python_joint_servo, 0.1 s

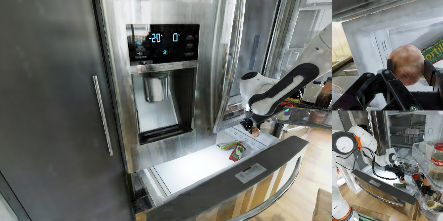R joints -29 17 1 -123 -33 139 27, 474 -327 255, -13 -34 -93, 48 80 -36, 47. Camera 268 547 747, 65 -63 -43, -70 -71 -2
arm.servo_j([-0.510, 0.303, 0.015, -2.153, -0.570, 2.426, 0.466])
arm.gripper.move(0.047)

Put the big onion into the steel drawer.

arm.servo_j([-0.491, 0.366, -0.019, -2.165, -0.631, 2.481, 0.571])
arm.gripper.move(0.006)
